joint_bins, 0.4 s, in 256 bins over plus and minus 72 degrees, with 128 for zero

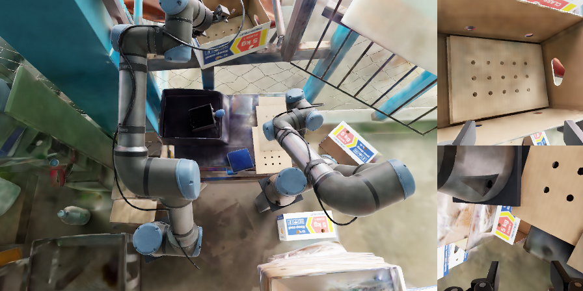R joints -89 -71 -142 -90 88 -91, 135 -443 694, -53 -1 -85, 85 3 -53, 55. L joints -114 -114 -43 -87 71 -29, 580 -203 1138, 26 -49 -84, -7 -87 49, 87. Camera -101 50 2031, 28 -11 -95, -36 -93 0

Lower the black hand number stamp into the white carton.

137 122 134 137 128 140 160 128 128 128 128 128 128 254
